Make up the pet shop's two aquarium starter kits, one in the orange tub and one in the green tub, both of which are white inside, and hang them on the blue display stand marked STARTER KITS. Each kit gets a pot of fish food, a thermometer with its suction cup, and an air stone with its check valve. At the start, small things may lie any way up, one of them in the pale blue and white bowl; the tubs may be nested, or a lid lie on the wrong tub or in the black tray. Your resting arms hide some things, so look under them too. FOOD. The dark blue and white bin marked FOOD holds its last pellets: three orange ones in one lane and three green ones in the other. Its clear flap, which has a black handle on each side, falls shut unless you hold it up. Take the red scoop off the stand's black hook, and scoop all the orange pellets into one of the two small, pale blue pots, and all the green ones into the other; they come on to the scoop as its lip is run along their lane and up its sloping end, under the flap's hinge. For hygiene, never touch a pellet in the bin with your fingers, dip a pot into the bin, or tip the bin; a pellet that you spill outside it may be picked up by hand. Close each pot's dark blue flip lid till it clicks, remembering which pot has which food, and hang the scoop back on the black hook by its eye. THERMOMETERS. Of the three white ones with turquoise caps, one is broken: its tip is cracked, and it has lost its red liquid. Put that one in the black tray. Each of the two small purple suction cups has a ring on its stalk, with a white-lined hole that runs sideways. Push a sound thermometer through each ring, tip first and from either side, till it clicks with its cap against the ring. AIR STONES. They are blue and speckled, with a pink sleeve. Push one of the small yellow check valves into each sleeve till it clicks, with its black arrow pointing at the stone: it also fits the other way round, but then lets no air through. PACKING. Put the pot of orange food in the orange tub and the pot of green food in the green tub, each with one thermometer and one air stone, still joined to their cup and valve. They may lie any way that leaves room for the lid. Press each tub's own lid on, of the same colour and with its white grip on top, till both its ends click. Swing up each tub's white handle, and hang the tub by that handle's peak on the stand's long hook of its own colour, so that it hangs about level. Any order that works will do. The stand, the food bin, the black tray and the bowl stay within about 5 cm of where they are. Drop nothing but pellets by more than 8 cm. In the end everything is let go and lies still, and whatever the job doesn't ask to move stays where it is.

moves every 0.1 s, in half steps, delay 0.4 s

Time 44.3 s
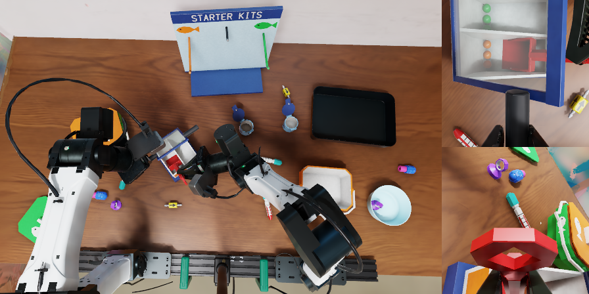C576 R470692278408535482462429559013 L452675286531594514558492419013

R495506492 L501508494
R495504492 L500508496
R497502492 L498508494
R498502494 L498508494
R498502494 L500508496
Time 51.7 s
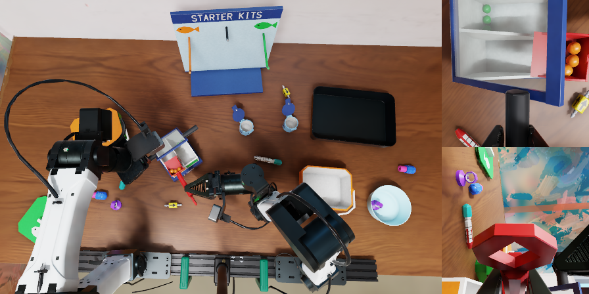C576 R476688267401508493492401510013 L451675286531594515558493419013

R546490556496556498490
R549490559496558498490
R551496558494558499490
R551496558496556498490
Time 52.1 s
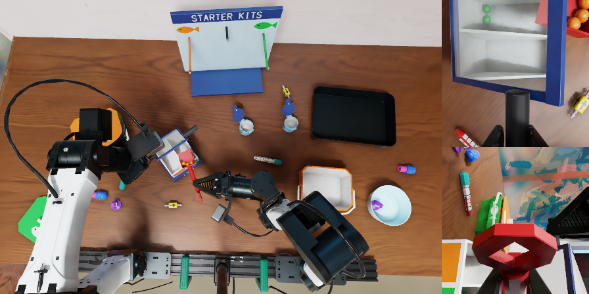C576 R482686271401509513493401511013 L451675286531594515558493419013

R553498556496556498490
R556498557497558499490
R554502555496558500490
R554504551496556500490
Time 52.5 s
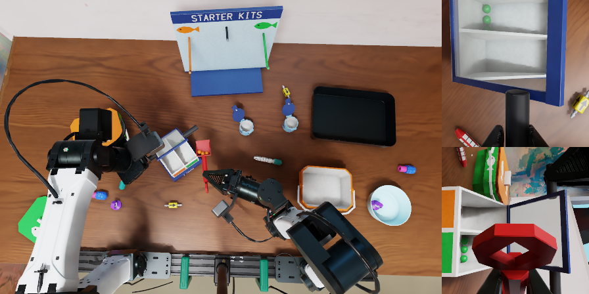C576 R489685278408511539494401512013 L451675286531594514558493419013

R554500551498558501490
R554498546498558501490
R554500546498556501490
R555502545498556501490
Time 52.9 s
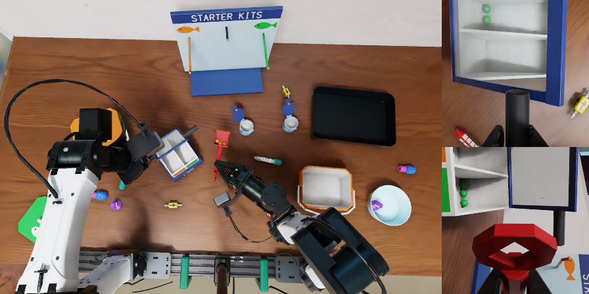C576 R497686286423513562495401515013 L451675286531594514558493419013

R557506544498556501490
R555510545498556501490
R552514548497556499490
R547514548498556501490
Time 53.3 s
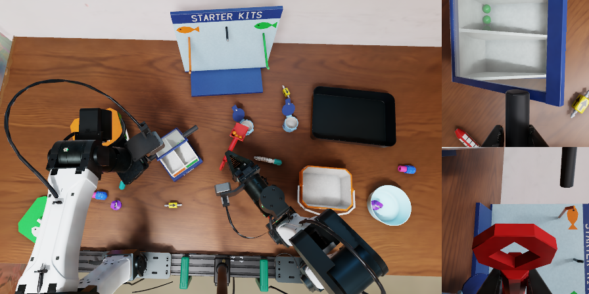C576 R505686293443514581497401516013 L451675286531594514558493419013

R549514547498556501490
R551518546498558501490
R551520543500556500490
R548520541500554500490
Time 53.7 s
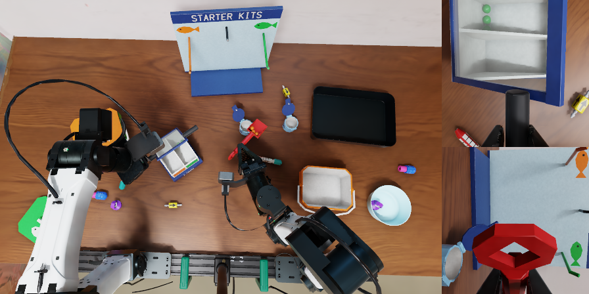C576 R513688298464515592500401516013 L451675286531594514558493419013

R533516526498538501490
R530512524501534502490
R527512523502532503490
R522518524501530502490
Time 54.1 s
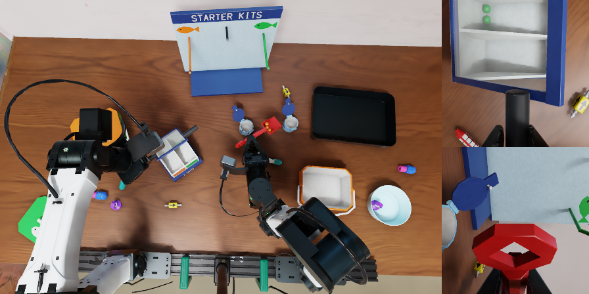C576 R521690306491515598502401516013 L451675286531594514558493419013

R520516520499528503490
R514512515499520503490
R512510516501518502490
R512512516501518502490
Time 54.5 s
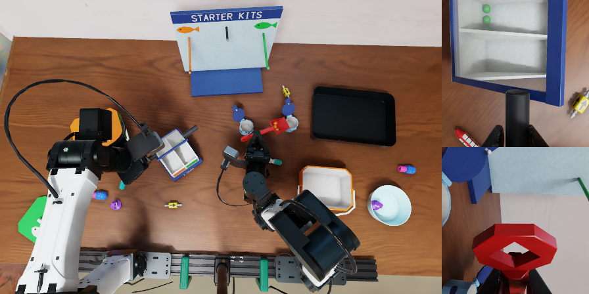C576 R526692309509515598504401515013 L451675286531594514558493419013

R514514517501518502490
R514512517499518503490
R512512516499518503490
R508508512501514502490
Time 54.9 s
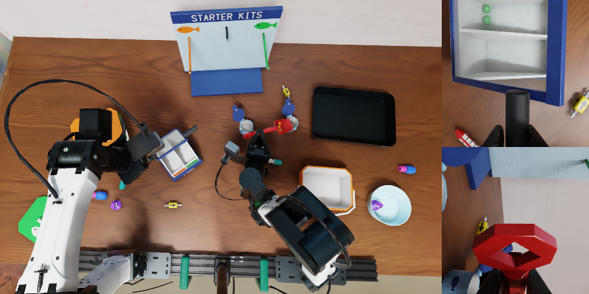C576 R529693311519515597505401515013 L451675286531594514558493419013

R504508509501510502490
R503508508501506502490
R498506508
R498506508
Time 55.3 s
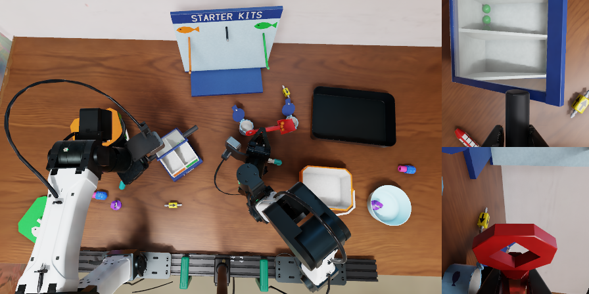C576 R531694313525516595505401515013 L451675286531594514558493419013

R498506508
R497504507
R498502504
hold
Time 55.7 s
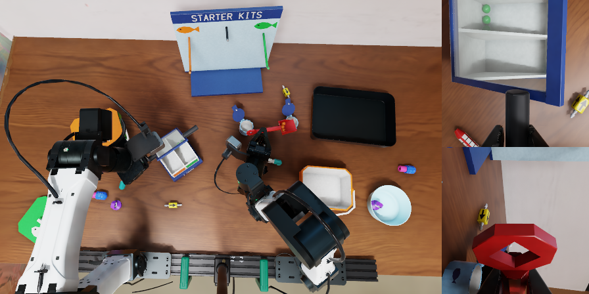C576 R532695313528515595505401514013 L451675286531594514558493419013

hold
hold
hold
R499502503496500500490
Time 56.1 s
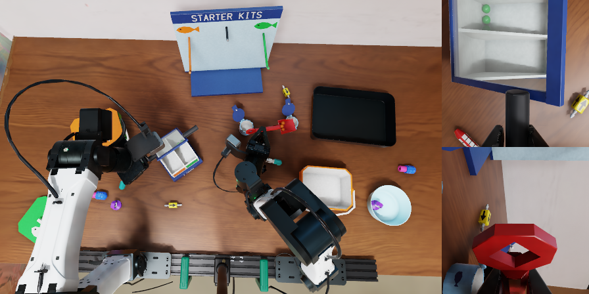C576 R531696314529515595506401514013 L451675286531594514558493419013

R498504504489500502490
R499504506486500504490
R497490509489500509490
R493476514493500514490
R489476516494500516490
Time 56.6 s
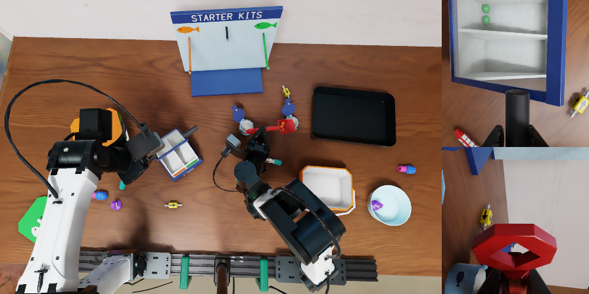C576 R531697314530517594506402517013 L451675286531594514558493419013

R489480516492500517490
R488482515492498517490
R490480514492498517490
R488480515492498517490
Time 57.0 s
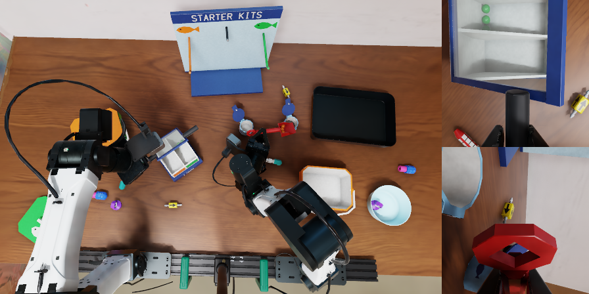C576 R533701314532527591504404528013 L451675286531594514558493419013

R490476514497498521490
R490474511499498524490
R491474508501496523490
R491474508501496523490
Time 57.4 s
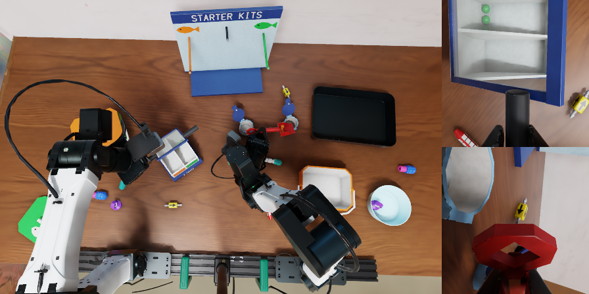C576 R533703315533537587507407537013 L451675286531594514558493419013

R491474508501496523490
R493474507501496523490
R493470507502496522490
R493472507502496522490
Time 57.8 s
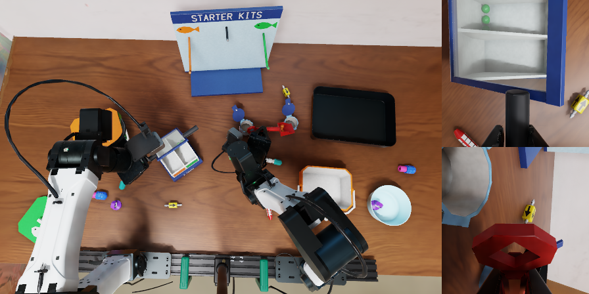C576 R533703316531543584514410541013 L451675286531594514558493419013

R492474505501494521490
R491476504500494519490
R491476504499494517490
R492478503499494517490
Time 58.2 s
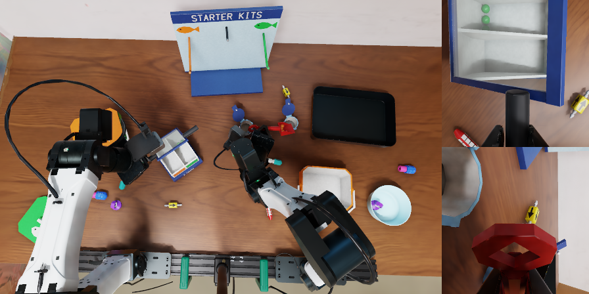C576 R533702317528547584522412542013 L451675286531594514558493419013

R491478504499496517490
R492478503499496517490
R491478501499494517490
R491478501499494517490
